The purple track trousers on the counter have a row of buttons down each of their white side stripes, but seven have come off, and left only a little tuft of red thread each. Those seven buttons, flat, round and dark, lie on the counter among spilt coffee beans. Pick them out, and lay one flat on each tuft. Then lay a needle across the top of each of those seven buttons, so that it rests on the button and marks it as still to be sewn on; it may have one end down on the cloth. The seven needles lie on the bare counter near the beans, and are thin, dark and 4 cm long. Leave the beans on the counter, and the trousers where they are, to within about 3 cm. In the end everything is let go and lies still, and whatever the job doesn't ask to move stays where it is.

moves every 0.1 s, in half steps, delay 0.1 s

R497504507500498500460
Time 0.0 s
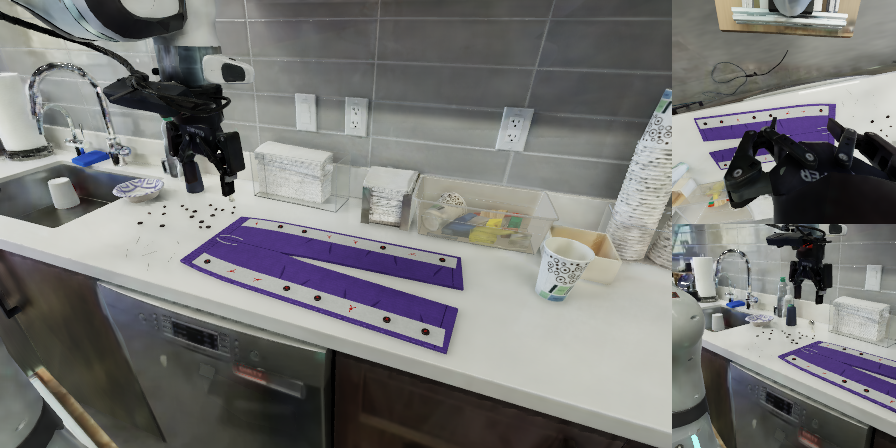C530 R453563383497600499417498556088e386479287

R494510513500498500460
R485518529500496500460
R481526544502496499460
R472534563502496499464
R467540574502498499474
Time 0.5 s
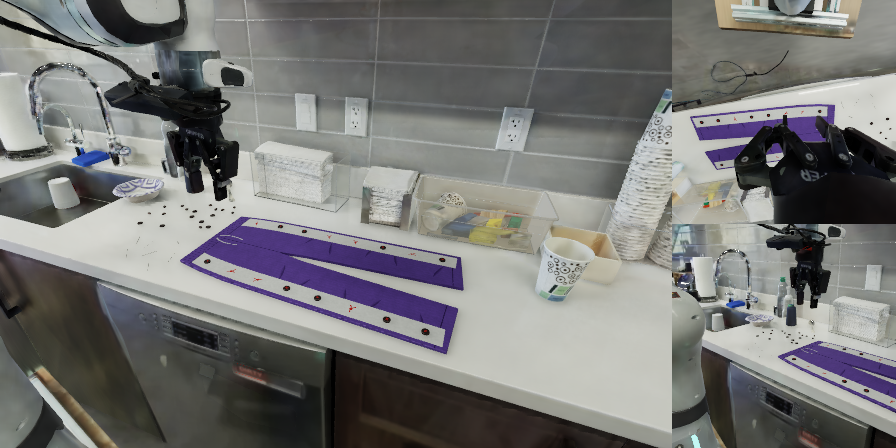C530 R451566387498600499415499553044e387478289

R463542583502500499485
R461542587503500501495
R461540592
R463536593503500501500
R464536595
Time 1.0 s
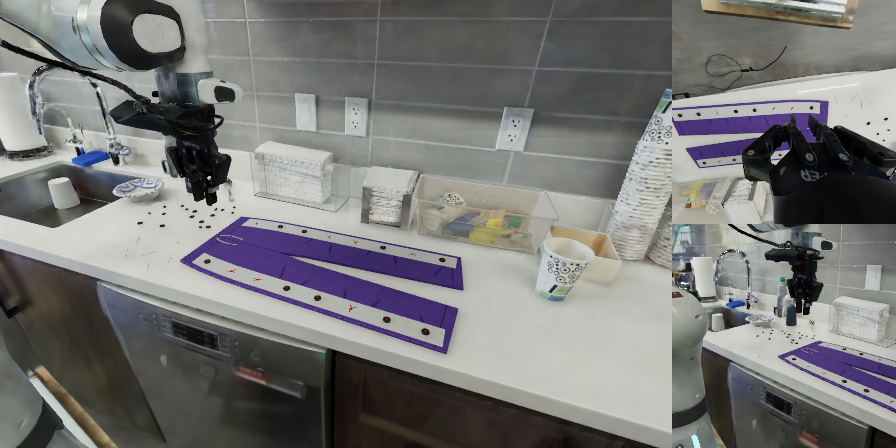C530 R443575401499600499414500551029e392475298

R464536595501500502500
R462536596
R462536596501500502500
R461536599
R461536599503500501500
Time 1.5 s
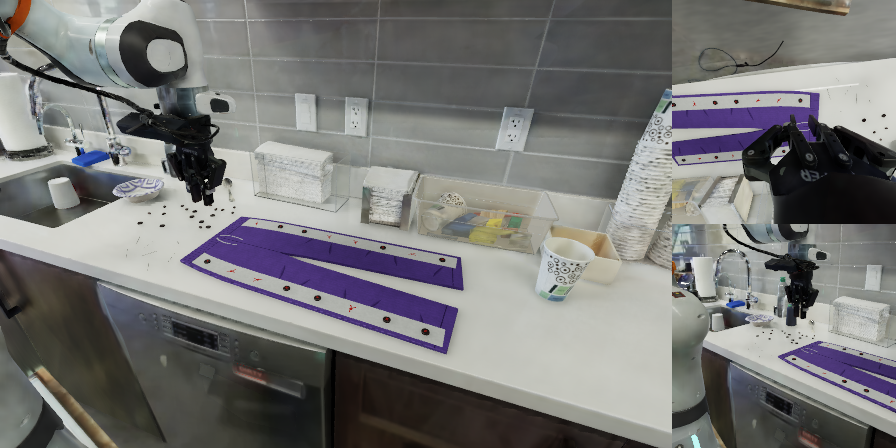C530 R436581414499600498413500549029e397475309

R463538598
R465538597503498501500
R468538594
R468538594
R468538594501498497500
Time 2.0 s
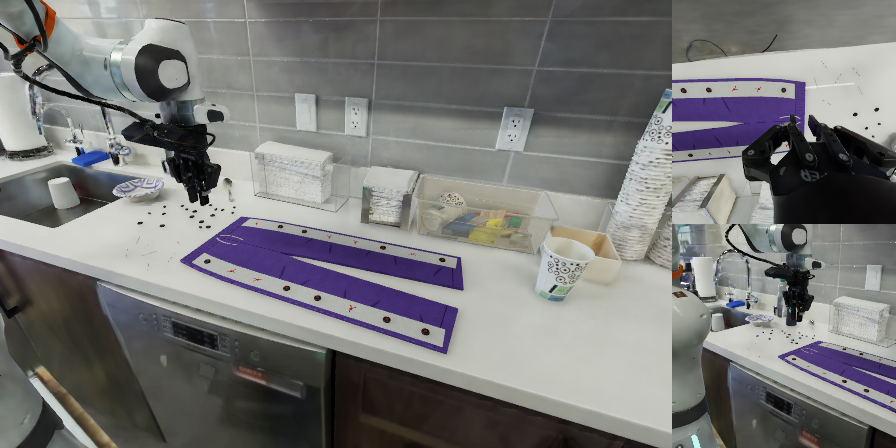C530 R429588429498600500412498547029e403476322

R469538596
R468540597
R468540597501498497500
R468540597
R468540597
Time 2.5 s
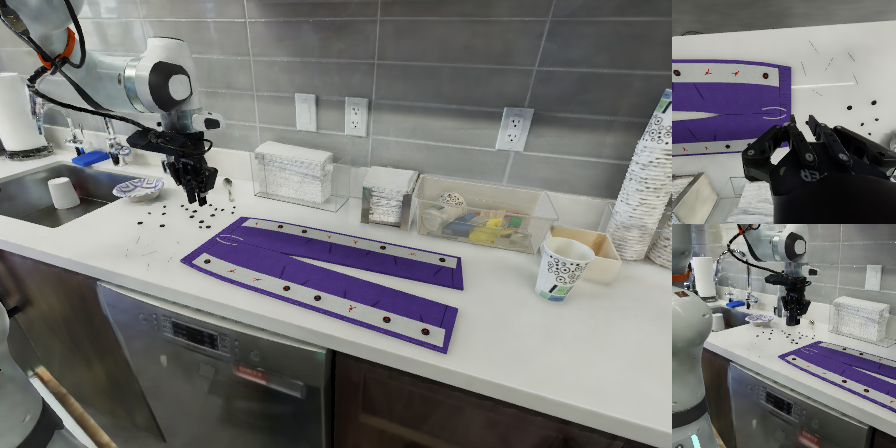C530 R422596443498600499410499544029e408480335

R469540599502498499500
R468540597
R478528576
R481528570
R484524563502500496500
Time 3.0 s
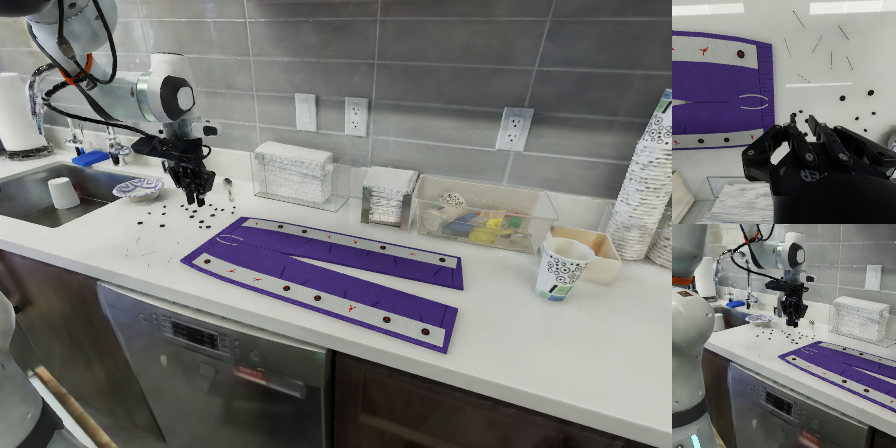C530 R416603456498600499409499542029e412486348

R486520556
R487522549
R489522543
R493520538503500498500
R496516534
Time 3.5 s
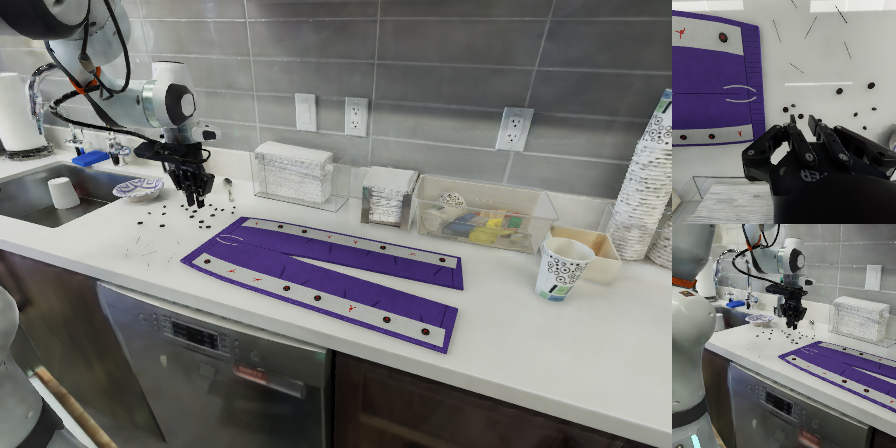C530 R413607462498600499409499541029e413489354

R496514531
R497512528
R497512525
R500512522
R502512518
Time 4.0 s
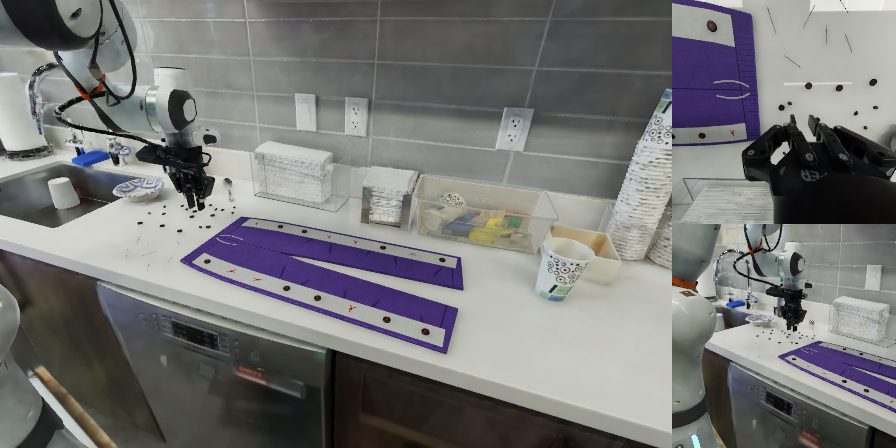C530 R412610464498600499409499540029e413492356

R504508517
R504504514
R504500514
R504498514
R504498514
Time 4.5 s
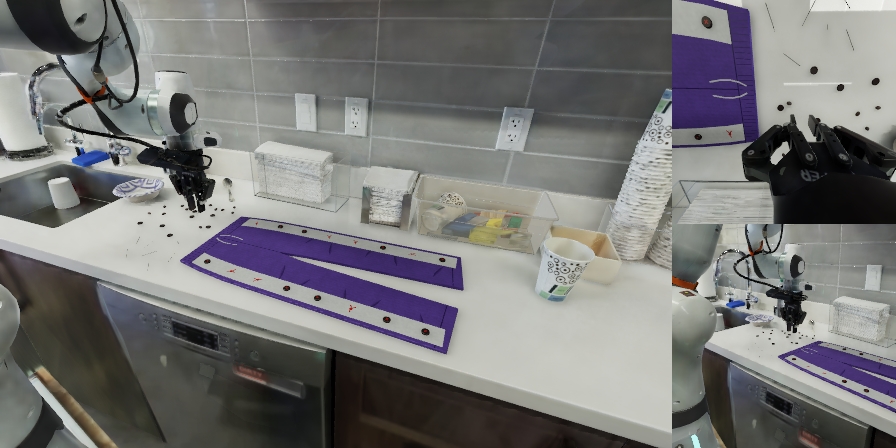C530 R412611464498600499409499540029e414492357

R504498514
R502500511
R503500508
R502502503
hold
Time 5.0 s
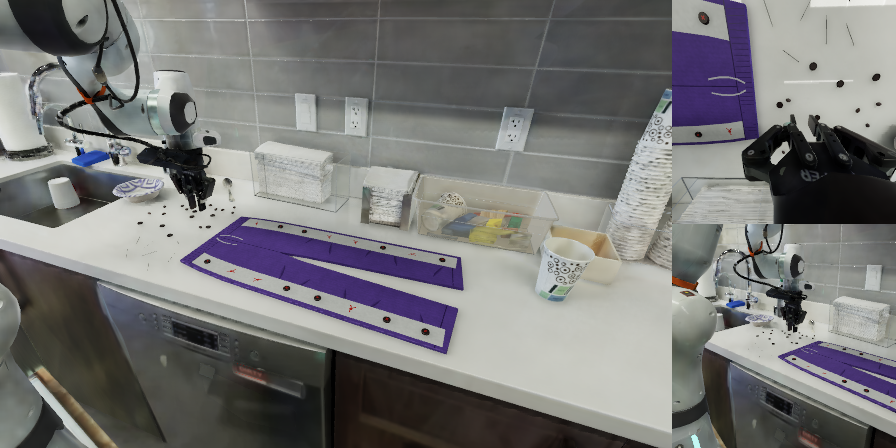C530 R412611466499600500409499542029e413493358

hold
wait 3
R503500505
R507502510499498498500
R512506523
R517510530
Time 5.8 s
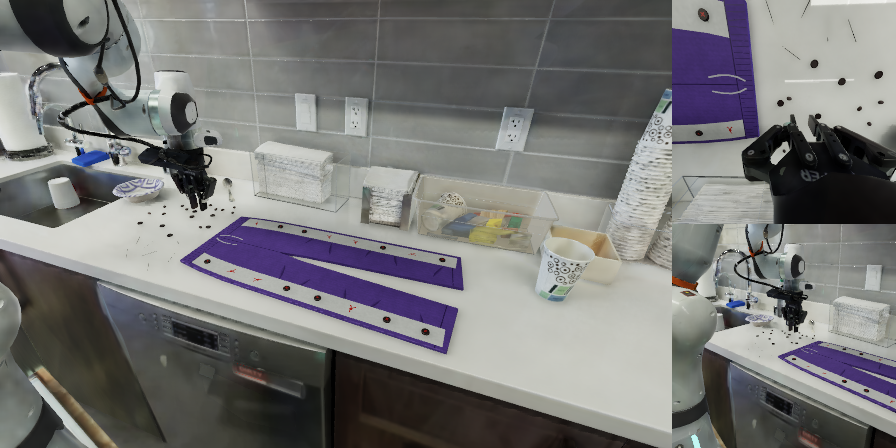C530 R413611467500600501409500541029e414494359

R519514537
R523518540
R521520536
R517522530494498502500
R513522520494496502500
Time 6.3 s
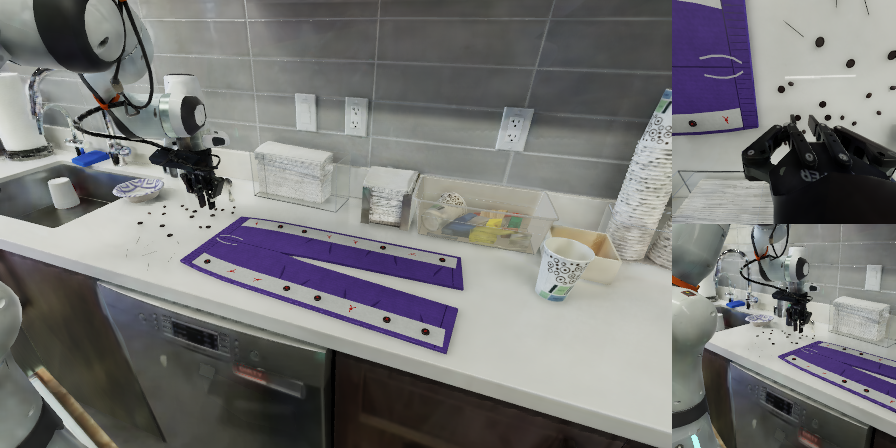C530 R417614475501600502409500542029e415498364

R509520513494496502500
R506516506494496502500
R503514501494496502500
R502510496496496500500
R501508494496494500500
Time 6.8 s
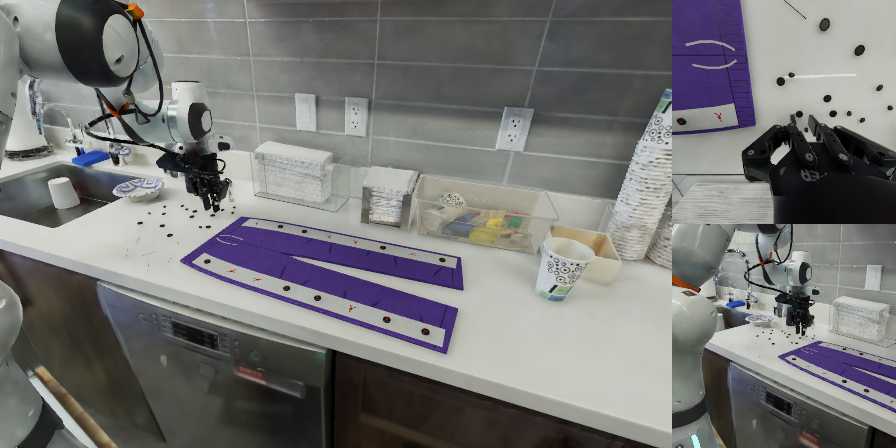C530 R418618477500600502410499543029e416502367

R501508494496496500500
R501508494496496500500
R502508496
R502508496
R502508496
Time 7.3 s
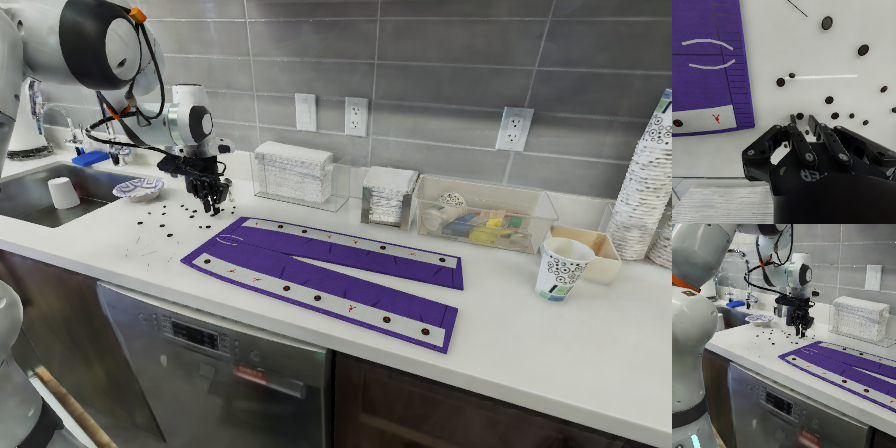C530 R418620477500600501409500542029e416503368

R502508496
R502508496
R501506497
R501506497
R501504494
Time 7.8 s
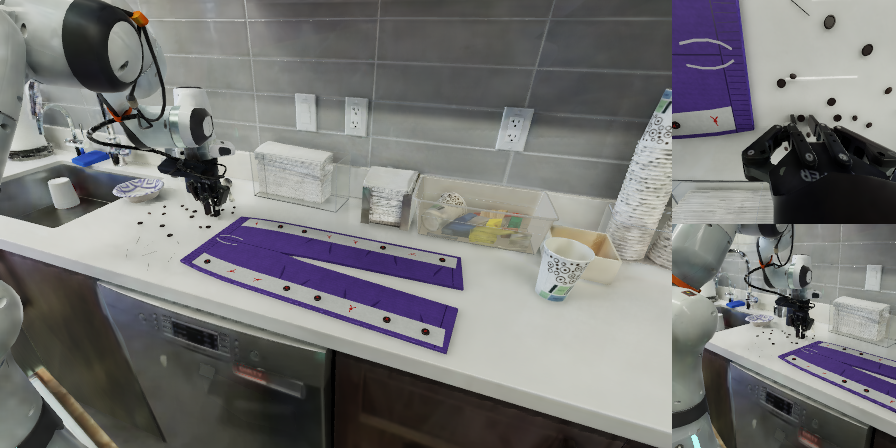C530 R418621476500600500409500542029e416503368

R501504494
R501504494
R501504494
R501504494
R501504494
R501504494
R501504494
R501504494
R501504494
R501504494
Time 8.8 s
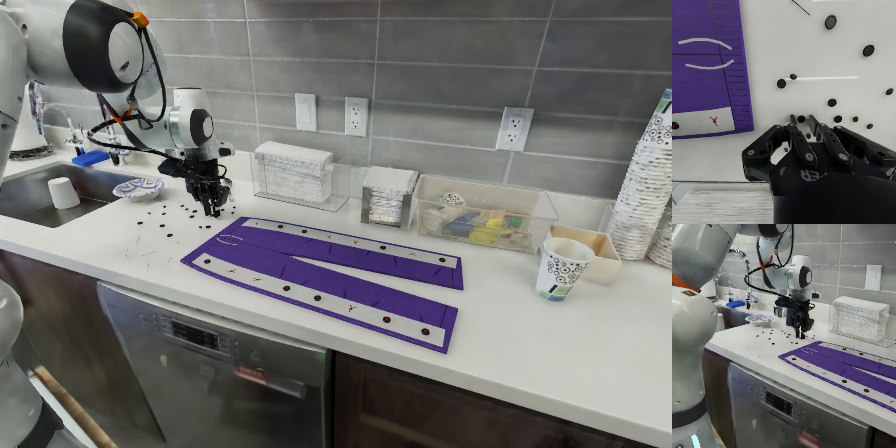C530 R418621476500600500409500542029e416504368

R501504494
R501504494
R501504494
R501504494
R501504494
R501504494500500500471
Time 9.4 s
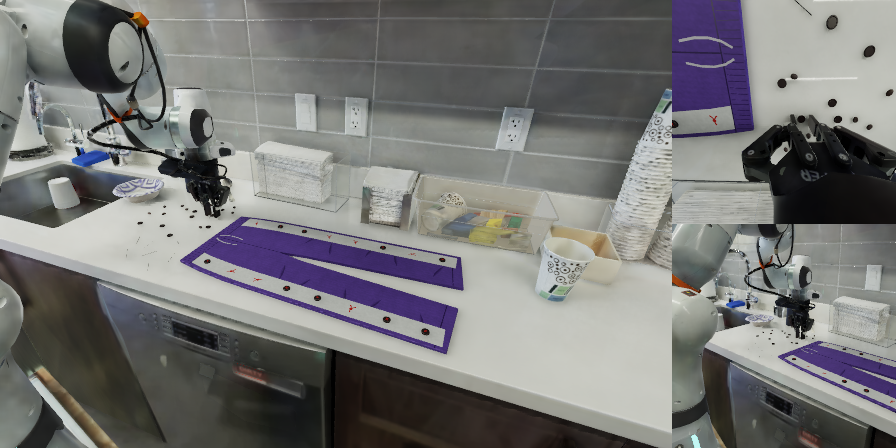C530 R418621476500600500409500541029e416504368

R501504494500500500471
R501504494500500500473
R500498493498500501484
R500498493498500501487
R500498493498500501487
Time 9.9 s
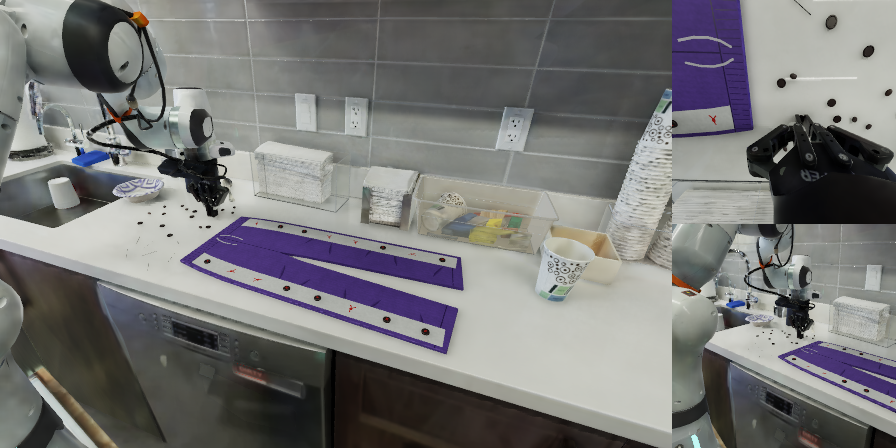C530 R418621476500600500408500540013e417503368

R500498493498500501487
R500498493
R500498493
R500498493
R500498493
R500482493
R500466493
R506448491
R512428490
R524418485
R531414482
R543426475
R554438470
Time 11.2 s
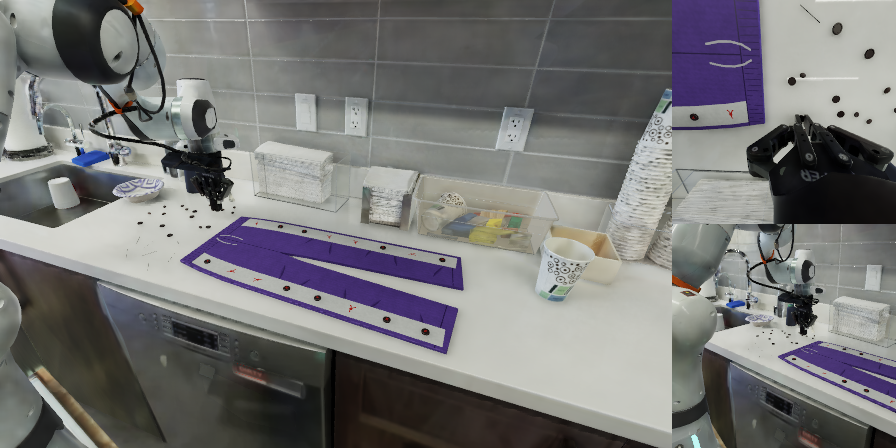C530 R425614474501600500408501540013e418500364

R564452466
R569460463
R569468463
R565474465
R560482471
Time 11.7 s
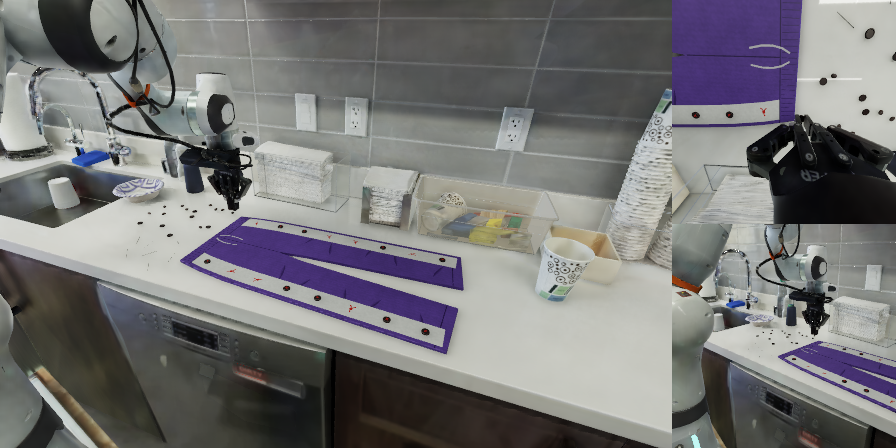C530 R439613467501600498409502540013e421497361

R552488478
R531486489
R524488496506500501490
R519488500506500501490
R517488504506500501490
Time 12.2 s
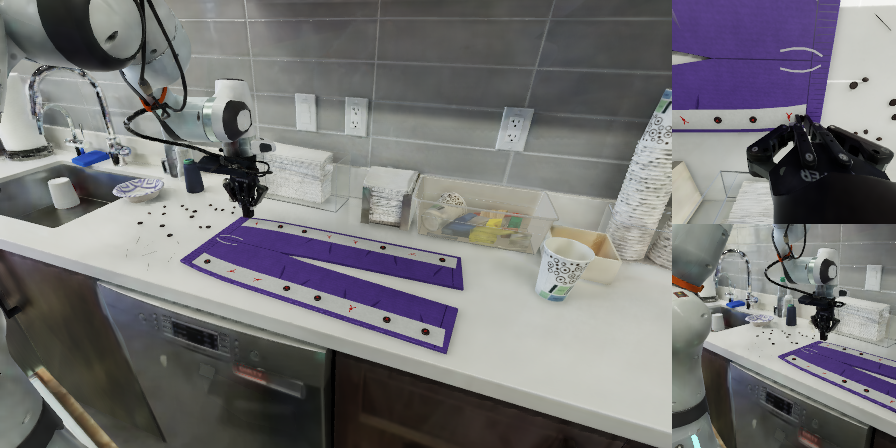C530 R449616462501600497409502540013e424497359

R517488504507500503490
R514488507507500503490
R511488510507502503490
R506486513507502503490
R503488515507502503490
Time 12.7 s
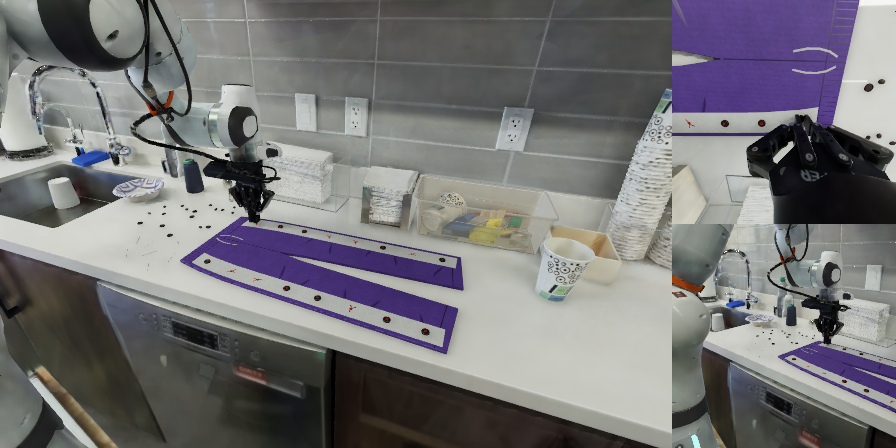C530 R453618460501600497409502541013e425497359

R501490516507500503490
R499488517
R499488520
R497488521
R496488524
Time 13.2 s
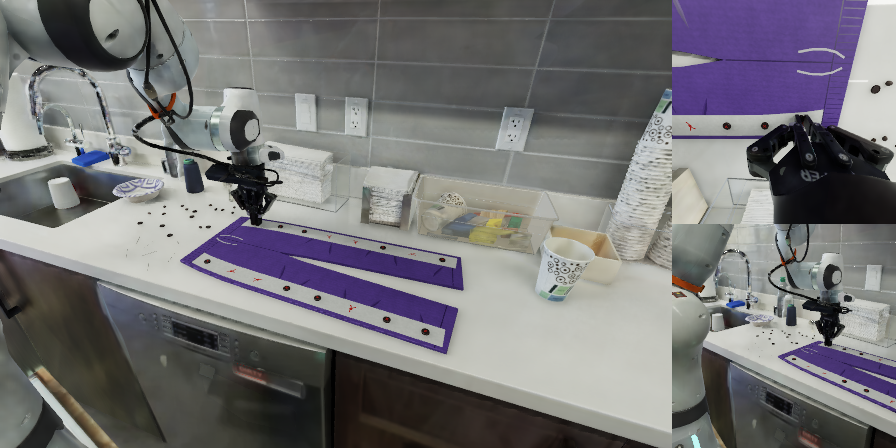C530 R454619459501600497409502540013e426497358

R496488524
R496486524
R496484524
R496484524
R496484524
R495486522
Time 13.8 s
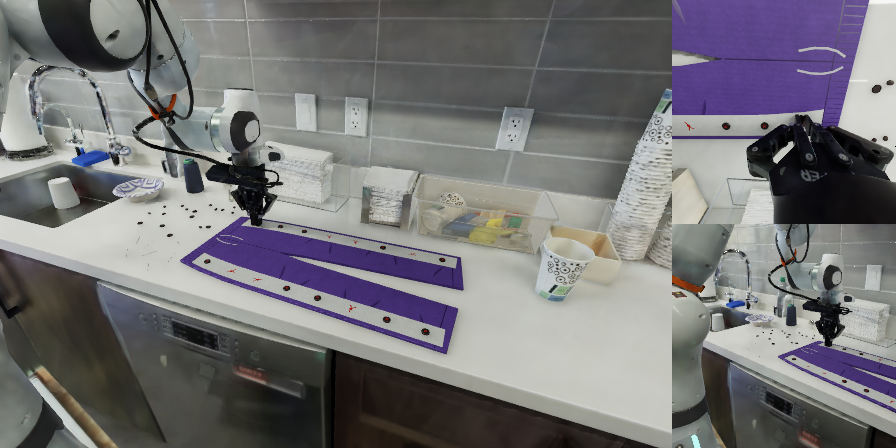C530 R454619459501600499409501540013e426497358

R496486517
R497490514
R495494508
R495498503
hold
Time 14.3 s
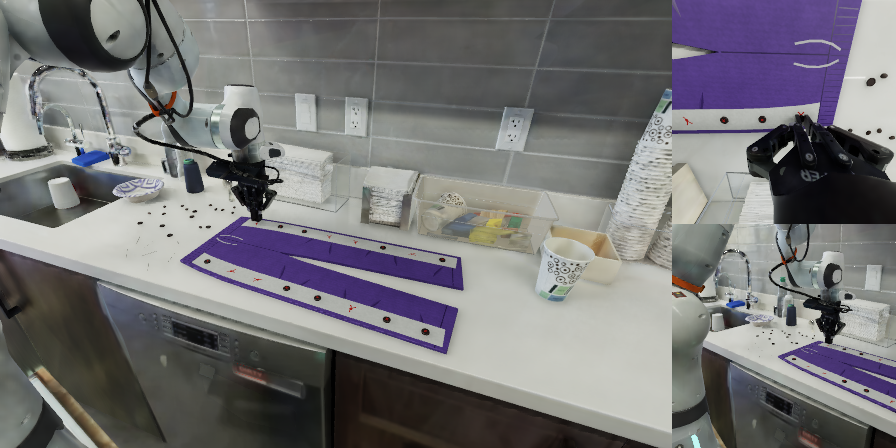C530 R453617462500600501409500541013e426497359

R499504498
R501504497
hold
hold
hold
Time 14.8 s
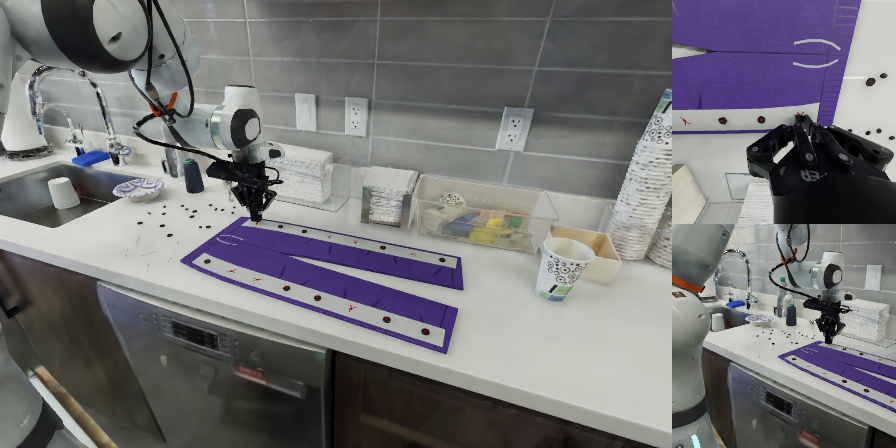C530 R453618462500600501409499541013e426497359

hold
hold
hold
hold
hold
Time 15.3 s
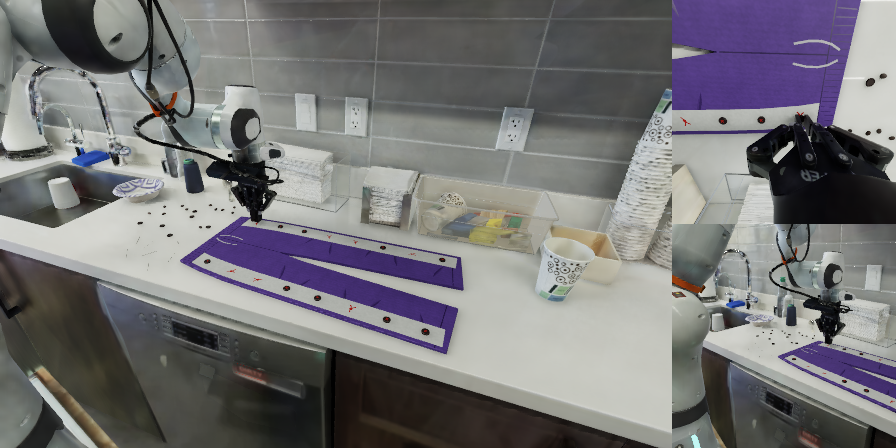C530 R453618462499600500409500541013e426497359

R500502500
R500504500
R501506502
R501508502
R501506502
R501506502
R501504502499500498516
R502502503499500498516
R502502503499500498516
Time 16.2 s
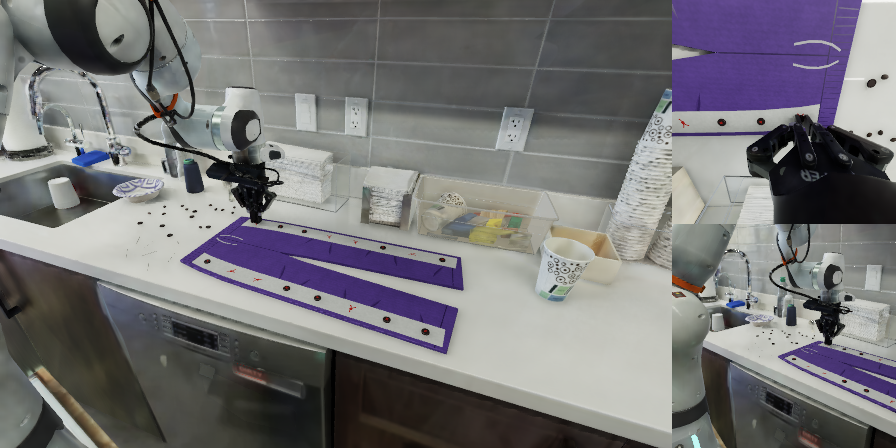C530 R453619462499600500409499541021e426498359

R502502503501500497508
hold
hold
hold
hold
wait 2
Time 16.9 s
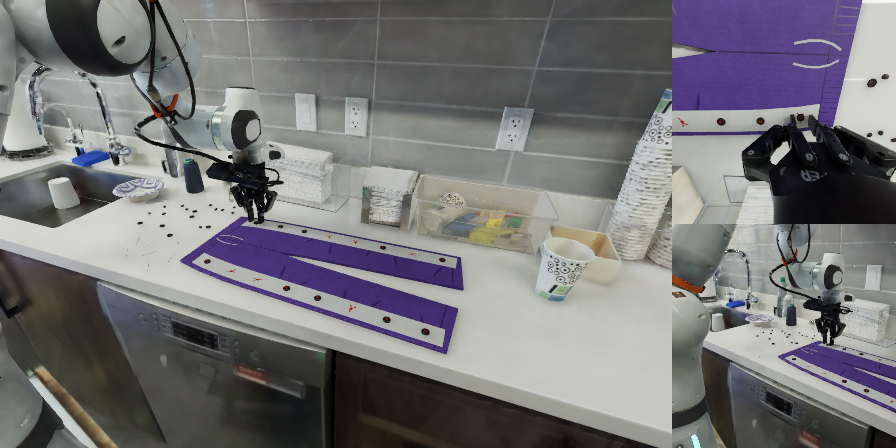C530 R453619462500600499408500540029e426498359

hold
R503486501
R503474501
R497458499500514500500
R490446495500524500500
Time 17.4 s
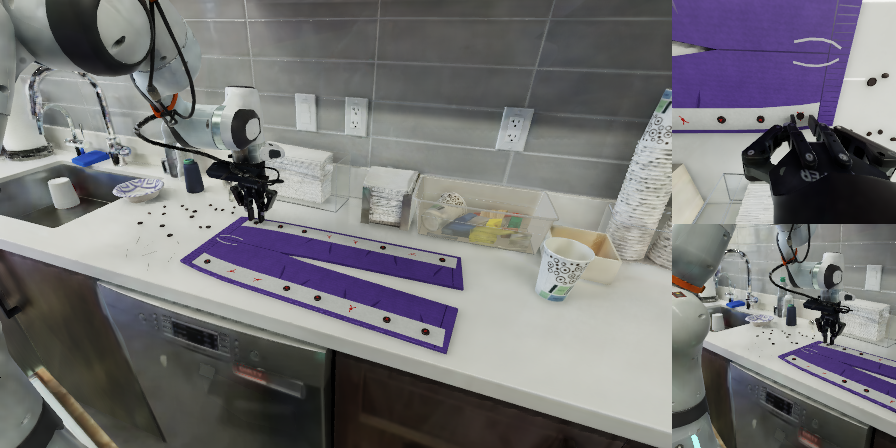C530 R453618463500600500409500541029e426497359

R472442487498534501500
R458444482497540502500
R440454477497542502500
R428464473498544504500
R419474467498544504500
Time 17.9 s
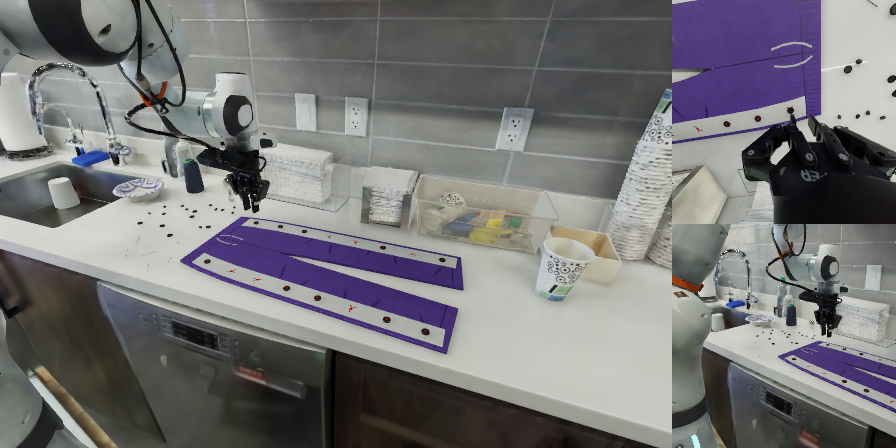C530 R447610465502600501420501560029e422495358

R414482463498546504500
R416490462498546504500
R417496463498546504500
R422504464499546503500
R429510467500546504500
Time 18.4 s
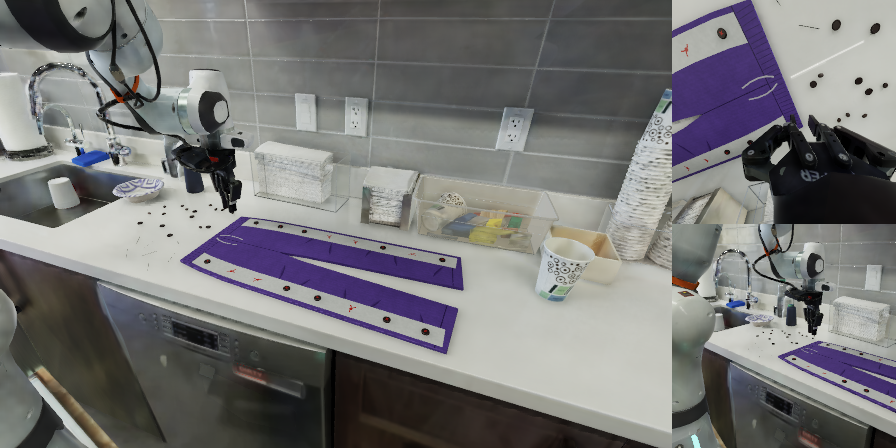C530 R433610462501600499438502579029e417492356

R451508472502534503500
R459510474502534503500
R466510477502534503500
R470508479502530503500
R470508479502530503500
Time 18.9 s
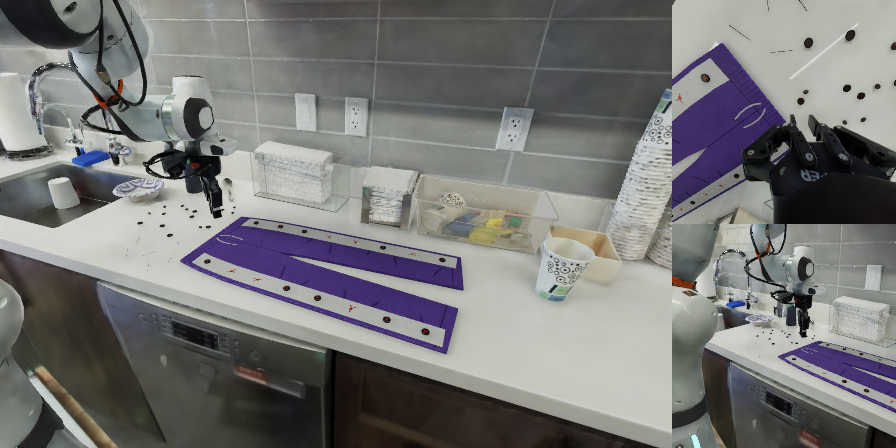C530 R425614461501600499455502589029e414492357

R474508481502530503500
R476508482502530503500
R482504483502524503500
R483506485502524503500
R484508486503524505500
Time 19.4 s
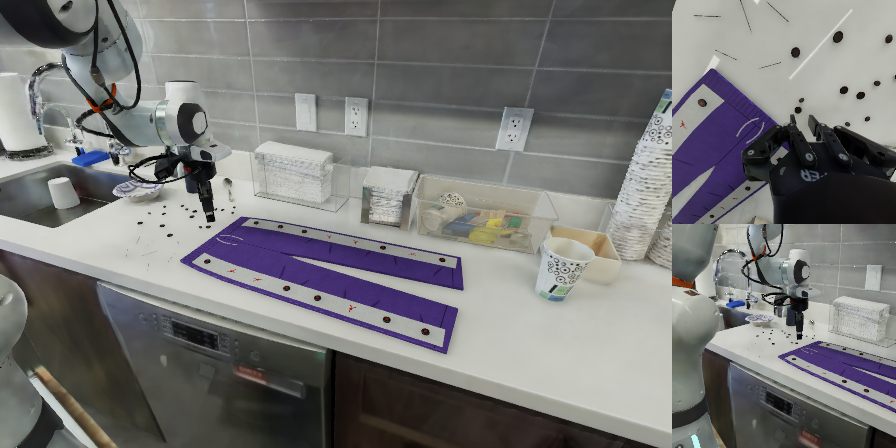C530 R422616460502600499469502595029e412492357

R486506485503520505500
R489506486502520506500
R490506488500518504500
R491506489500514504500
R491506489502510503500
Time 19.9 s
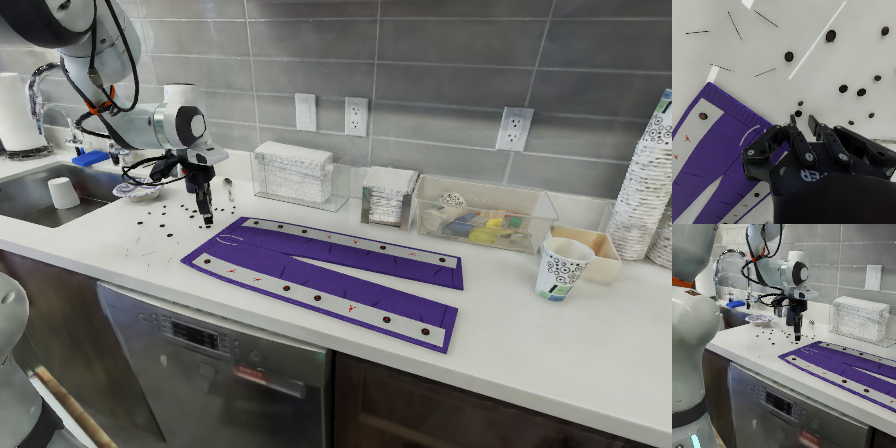C530 R421617459501600499478501598029e411492357

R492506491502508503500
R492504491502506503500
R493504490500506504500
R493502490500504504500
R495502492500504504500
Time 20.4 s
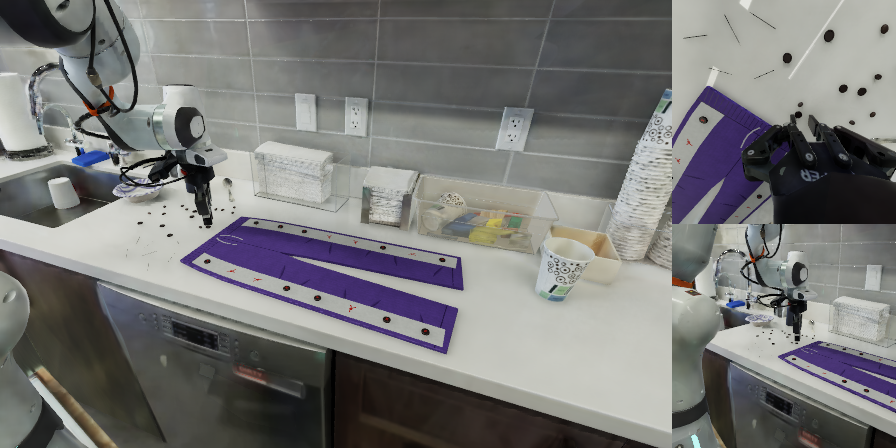C530 R420618459501600499480501598029e411492357

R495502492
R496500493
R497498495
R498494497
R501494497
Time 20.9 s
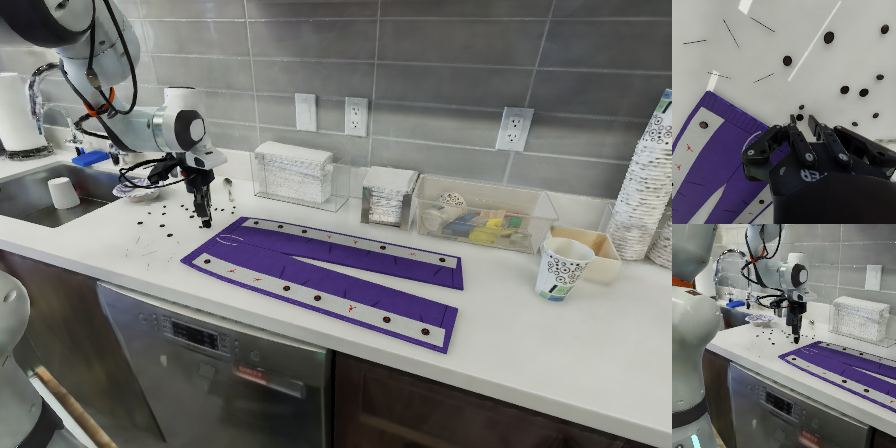C530 R420619459500600499482501598029e411492357

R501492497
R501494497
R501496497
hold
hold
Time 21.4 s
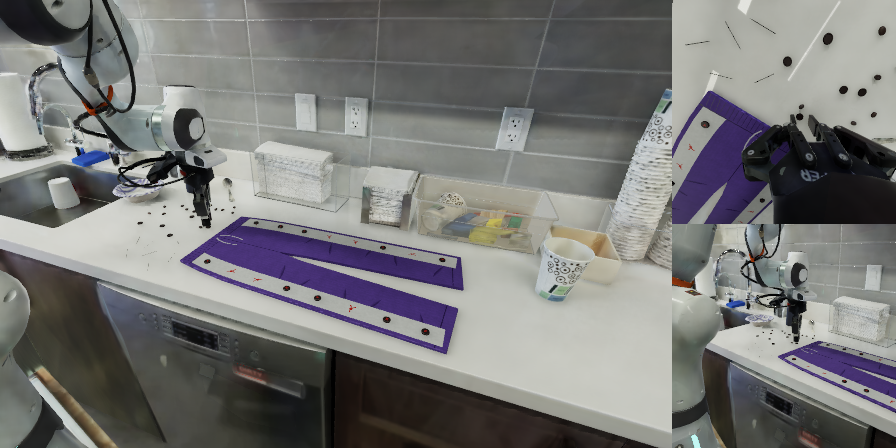C530 R420618458500600500482500598029e411491356

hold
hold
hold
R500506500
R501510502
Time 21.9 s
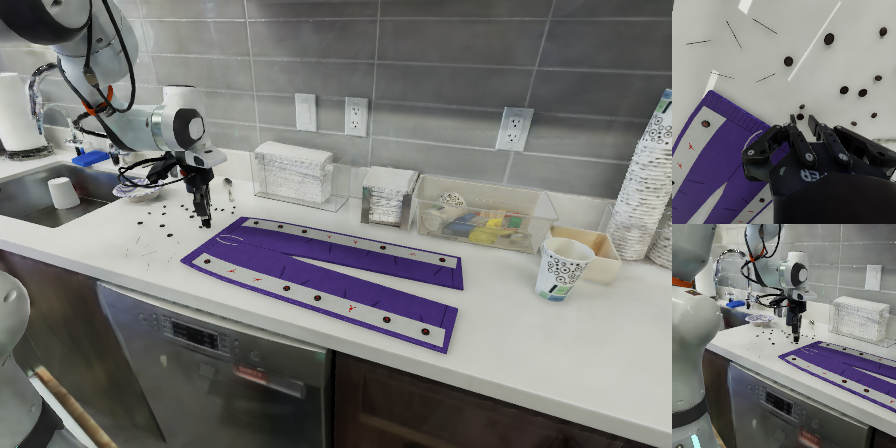C530 R420618458500600499481501598029e411491356

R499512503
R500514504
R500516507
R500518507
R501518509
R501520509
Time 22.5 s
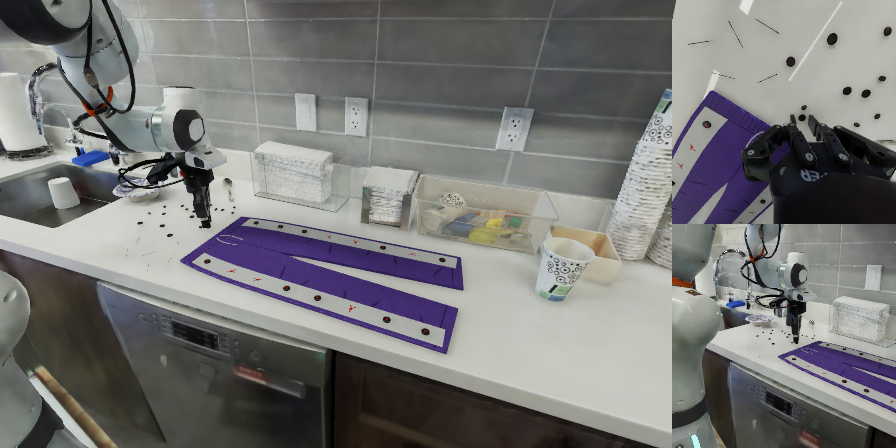C530 R420619457500600499481501598029e411491356

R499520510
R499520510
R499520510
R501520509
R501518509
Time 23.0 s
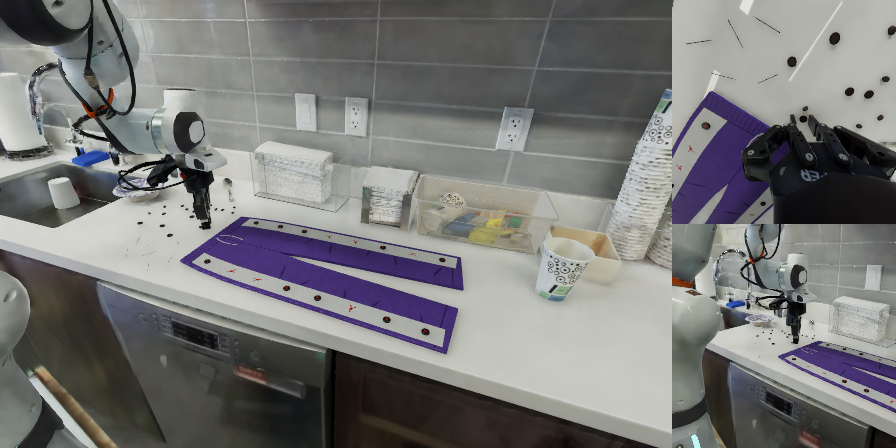C530 R420620457500600499481501598029e411491357

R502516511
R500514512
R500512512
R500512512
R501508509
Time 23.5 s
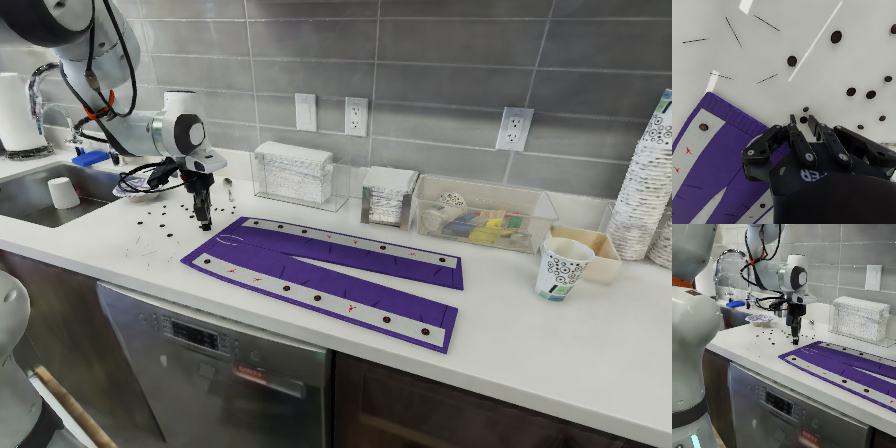C530 R420621457499600499481501598029e411492357

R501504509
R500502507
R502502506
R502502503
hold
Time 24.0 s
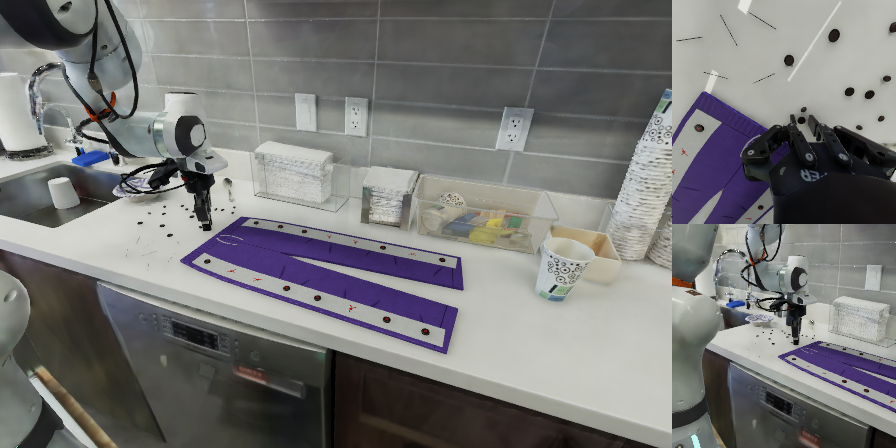C530 R420622458499600500481500598029e411492358

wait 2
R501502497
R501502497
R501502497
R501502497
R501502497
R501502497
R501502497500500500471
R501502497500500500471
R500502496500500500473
